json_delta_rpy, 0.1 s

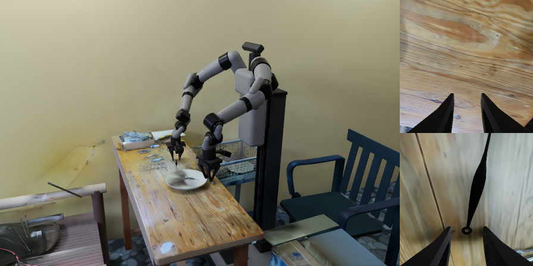R 409 -77 12, 0 0 -100, 100 -9 0, 33. L 411 437 142, 1 2 -100, -31 95 1, 28. Camera 907 1705 839, -32 -88 -34, -94 34 0

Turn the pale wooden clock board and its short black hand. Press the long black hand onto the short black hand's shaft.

{"right": {"position": {"x": 0.6, "y": 0.1, "z": 0.0}, "rotation": {"roll": -0.1, "pitch": -0.2, "yaw": 0.0}, "grip": 0.31}, "left": {"grip": 0.32}}
